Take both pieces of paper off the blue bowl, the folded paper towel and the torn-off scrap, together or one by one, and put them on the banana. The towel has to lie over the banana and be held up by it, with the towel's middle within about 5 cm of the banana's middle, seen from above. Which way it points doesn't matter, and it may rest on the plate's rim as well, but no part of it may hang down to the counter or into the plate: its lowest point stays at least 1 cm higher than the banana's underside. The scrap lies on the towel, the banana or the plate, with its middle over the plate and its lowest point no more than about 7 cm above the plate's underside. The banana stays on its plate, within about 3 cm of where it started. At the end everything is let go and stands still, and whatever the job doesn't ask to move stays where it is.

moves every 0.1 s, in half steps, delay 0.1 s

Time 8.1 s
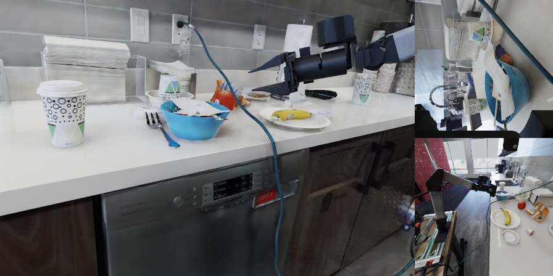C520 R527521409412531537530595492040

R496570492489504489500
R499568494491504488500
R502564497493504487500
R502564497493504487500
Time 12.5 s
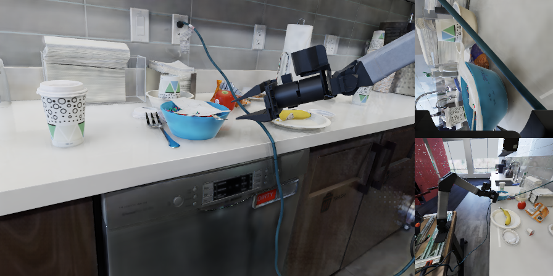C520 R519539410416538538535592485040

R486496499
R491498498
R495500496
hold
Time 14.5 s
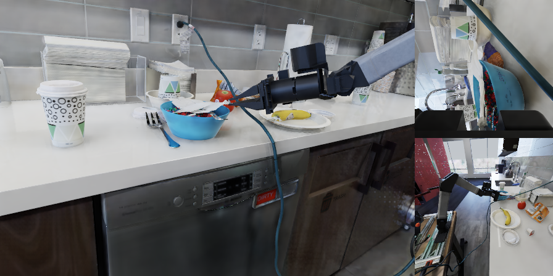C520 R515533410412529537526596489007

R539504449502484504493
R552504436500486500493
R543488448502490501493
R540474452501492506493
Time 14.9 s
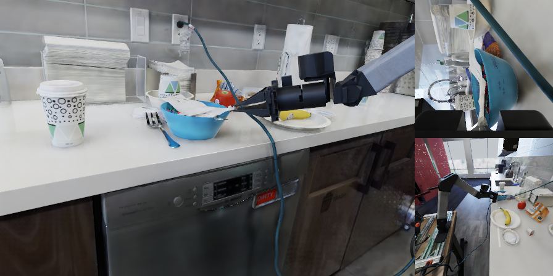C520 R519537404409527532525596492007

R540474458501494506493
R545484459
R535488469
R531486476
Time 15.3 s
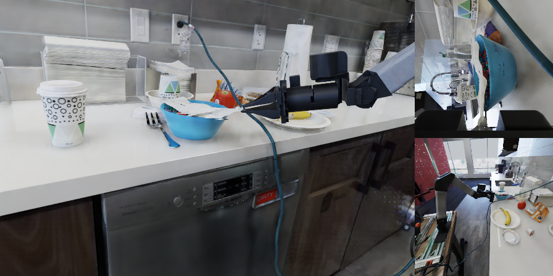C520 R522535397407525528524597493007

R533486480500498503493
R533486480
R530486481
R530486481
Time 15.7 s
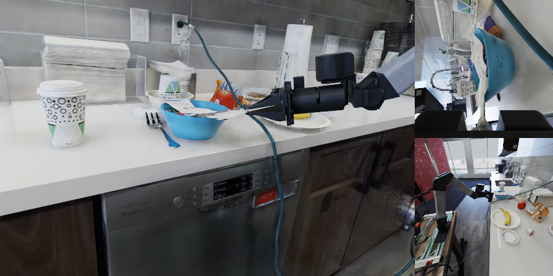C520 R524535394407525527524597494007

R530488481
R531488483500500503493
R527488491
R525488497
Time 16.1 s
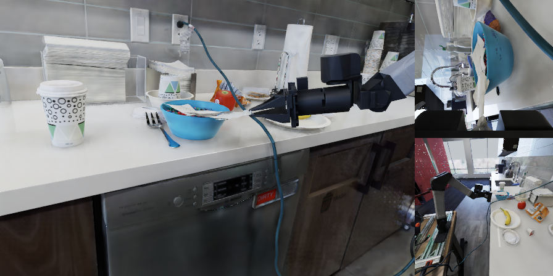C520 R526535391406524525524597494007

R521486499
R521486499
R521486499
R521486499
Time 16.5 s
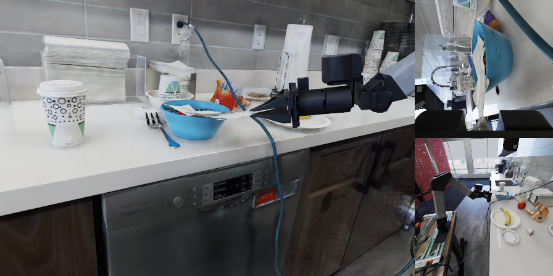C520 R526535391406524525524597494007

R514488501
R509494502
R506502502
R503506502
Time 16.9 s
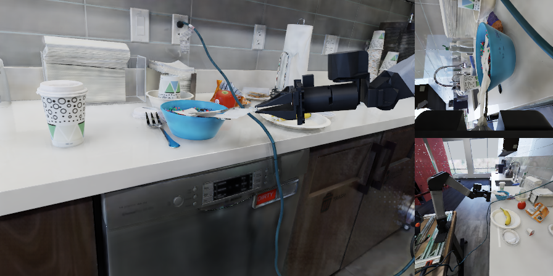C520 R528533391406523526522597495007

hold
hold
hold
R499500502500500500518
R499500502500500500518
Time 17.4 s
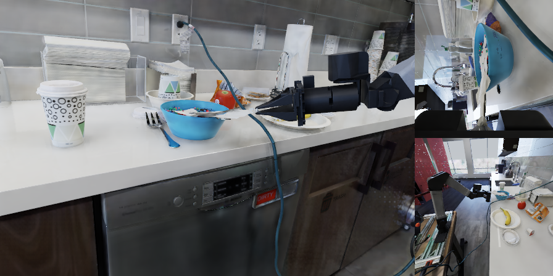C520 R529533391406523526523597494008

R499500502500500500516
hold
hold
hold
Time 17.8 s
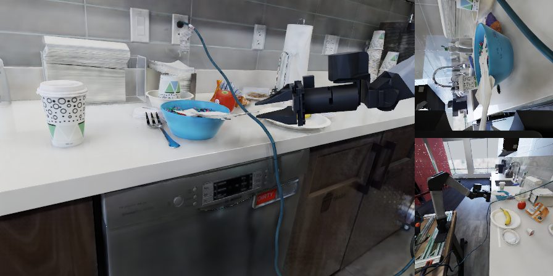C520 R529533391406523526523597494024

hold
hold
R492504504500516500520
R485508509500530500520
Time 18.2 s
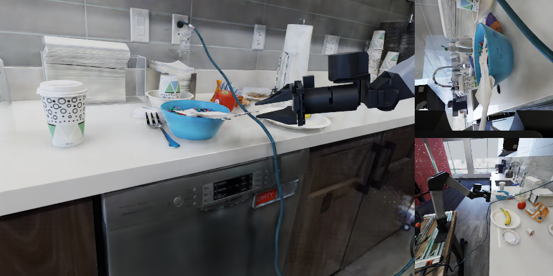C520 R529534391407523527523597494029

R476510512499542502526
R471512518497550500513
R461514531497554500509
R457512540497558500500
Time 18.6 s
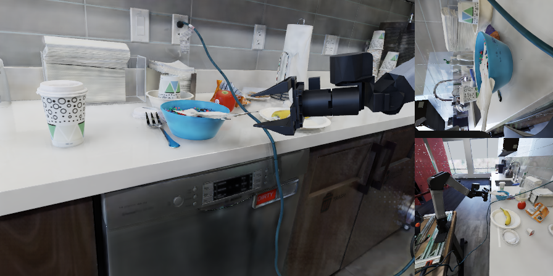C520 R526534390412523543521597492062

R455512541499558502500
R457512540499558502500
R472510529499542502500
R475508526498540503500
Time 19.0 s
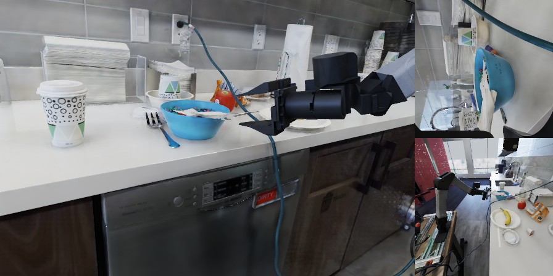C520 R519535394426523563520597487060

R474508523499538502500
R468510518499536504500
R479512511499524504500
R483514509499522502500
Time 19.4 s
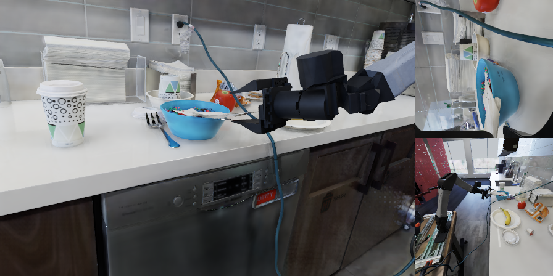C520 R516534397438522575516597485060

R481516511500522500500
R475512506499522502500
R475516503499520502500
R475516503499520504500
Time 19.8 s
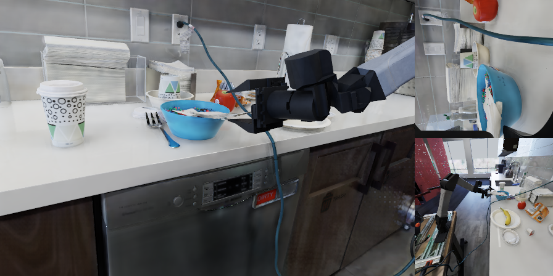C520 R514534399446522581516597484060

R480514502499516504500
R487516500499510502500
R490516497
R488516496
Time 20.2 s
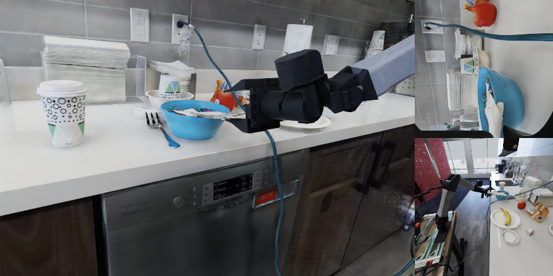C520 R513534400452522585513598483060

R486516495
R486518495
R491518493
R495514494
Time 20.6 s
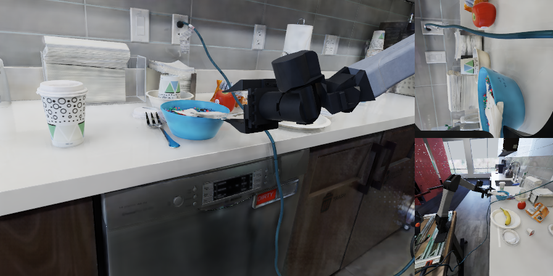C520 R512535400453522585513598482060

R495504496
hold
hold
hold
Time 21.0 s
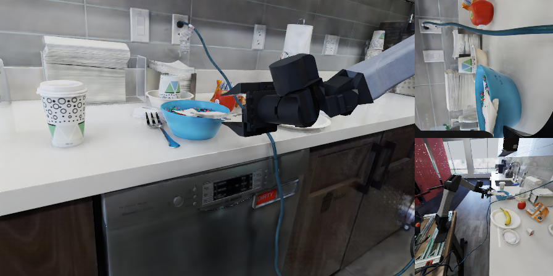C520 R512536400453522585513598482060

hold
hold
hold
hold
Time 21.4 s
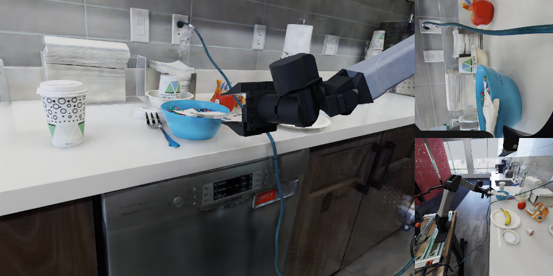C520 R511536400453522585513598482060

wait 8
R502502501500500500460
R502502501500500500460
R502502501500500500460
R502502501500500500475
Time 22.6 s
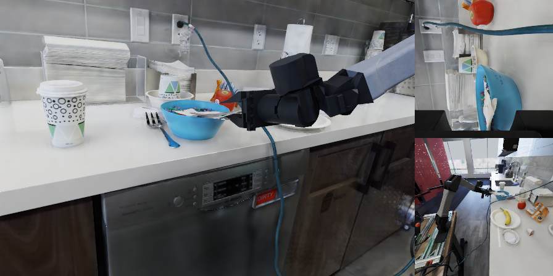C520 R511536400453522585513598482016

R502502501500500500493
R502502501500500500493
R502502501500500500493
hold
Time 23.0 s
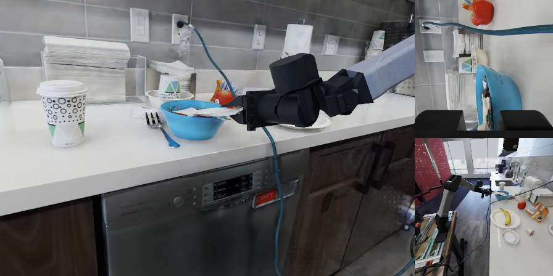C520 R511536400453522585513598482008

hold
hold
hold
R501504498
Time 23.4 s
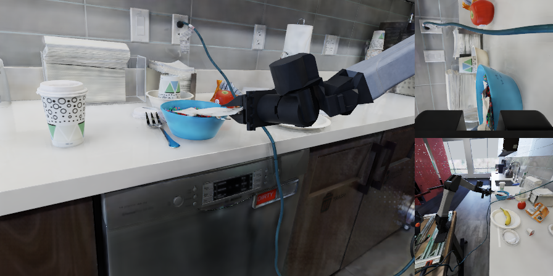C520 R511536400453522585513598482008

R501504498
R503504500
R502504501
hold
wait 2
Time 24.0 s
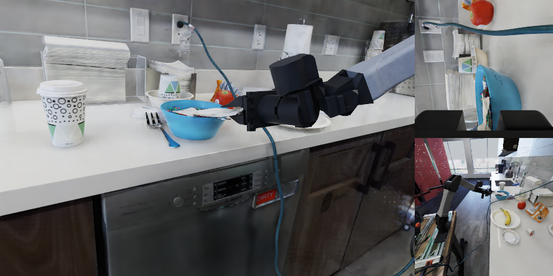C520 R512536400453522585513598482008

R500478500
R500454500
R503424500
R501390498499500507493
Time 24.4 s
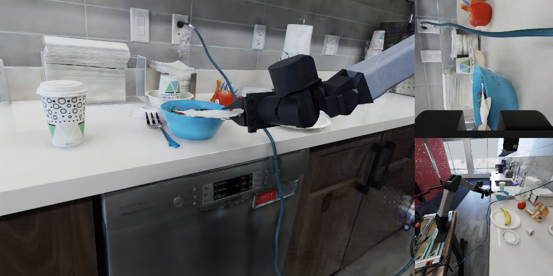C520 R512537400454524585516597482008

R510356500501500511493
R516324499499500517493
R513338500501500521493
R519328502500500526493
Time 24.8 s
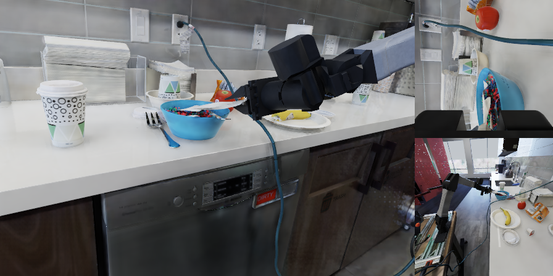C520 R513529400455526585522596482008

R528334504501500518493
R545338517500494513493
R536356515501494518493
R546358526499490517493
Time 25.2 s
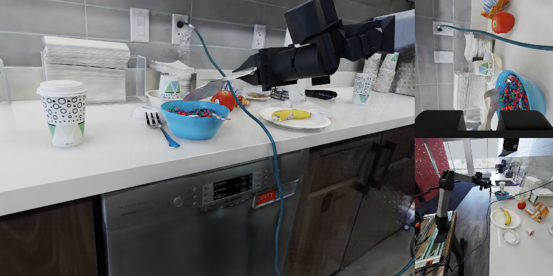C520 R517514400454525585519597482008

R555392540499480512493
R564418552499470507493
R565438553499466504493
R561456545502462501493
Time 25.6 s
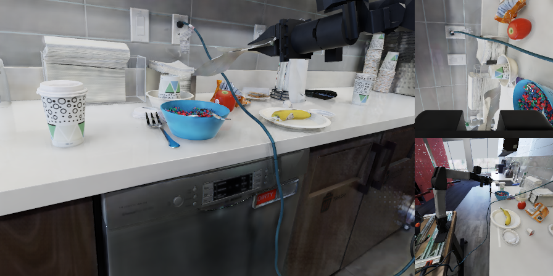C520 R525501409447523582514597482008

R556468536502458501493
R557474534503454500493
R541472516502464501493
R540468513503462502493
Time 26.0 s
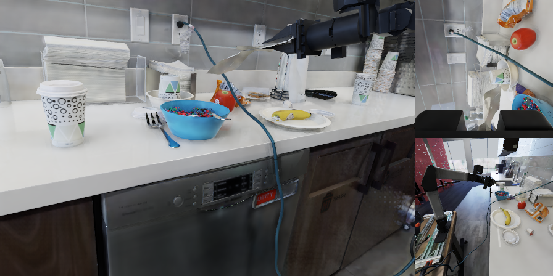C520 R535500421437524574517597483008

R546466516502460504493
R558466527502456504493
R546462518504466505493
R544462509505464506493
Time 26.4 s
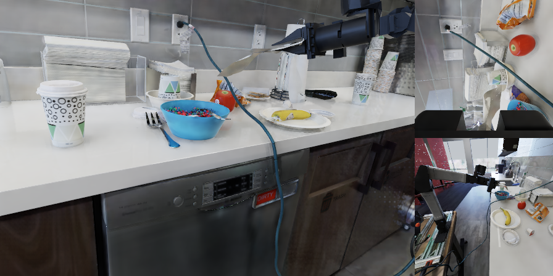C520 R543501430429527565520596483008

R545466507505458506493
R557468521505456506493
R547466514505466506493
R541466506505462506493
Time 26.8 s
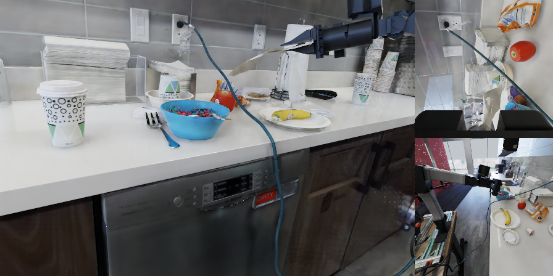C520 R551501438421527555522596484008

R539470508505458506493
R549472525505456506493
R551478542506454505493
R542484540506448505493
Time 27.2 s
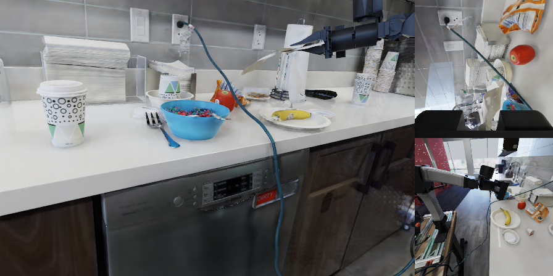C520 R559500446414526543522597486008

R534482529508450506493
R532480527508448506493
R532478527509450507493
R532476530513454510493
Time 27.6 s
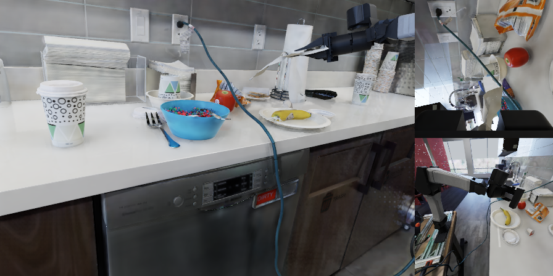C520 R566503456407527525525596487008

R525474514513464510493
R521474509511468509493
R519472508511472509493
R517472513512474507493
